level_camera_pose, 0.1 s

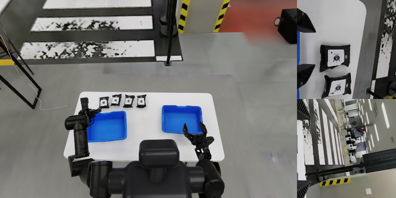R 282 1077 527, -18 0 98, 97 18 18, 104. L -420 1214 692, 1 74 68, 99 -9 8, 61. Camera 1334, 0 84 55, 100 0 0
R570769382482500598597518518104 L395804423501574568599491508061

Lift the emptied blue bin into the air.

L388802408504574567599487509056
